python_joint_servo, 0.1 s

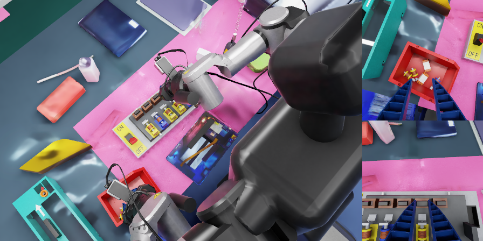R joints -61 -25 72 -97 -20 84 -2, 439 -18 126, 59 -2 -81, -4 -100 0, 21. L joints -22 95 -74 -148 1 65 -20, 241 340 147, 51 14 -85, 28 -96 0, 36. Camera 62 298 1150, 23 -24 -94, -73 -69 0
right.servo_j([-1.062, -0.443, 1.249, -1.695, -0.353, 1.466, -0.037])
right.gripper.move(0.021)
left.servo_j([-0.382, 1.665, -1.285, -2.575, 0.012, 1.143, -0.351])
left.gripper.move(0.036)

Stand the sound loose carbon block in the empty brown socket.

right.servo_j([-1.052, -0.437, 1.254, -1.684, -0.344, 1.456, -0.026])
right.gripper.move(0.000)
